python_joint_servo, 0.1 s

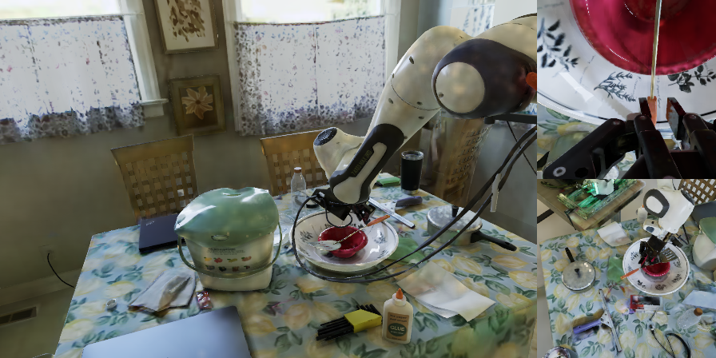R joints -2 34 -21 -105 -27 139 111, 584 -318 106, -10 -47 -87, 95 -31 6, 22. Camera 160 554 629, 64 -68 -37, -75 -66 -7
arm.servo_j([-0.035, 0.595, -0.373, -1.838, -0.469, 2.427, 1.935])
arm.gripper.move(0.022)

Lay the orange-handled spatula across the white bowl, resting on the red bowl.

arm.servo_j([0.004, 0.408, -0.391, -1.948, -0.501, 2.353, 1.910])
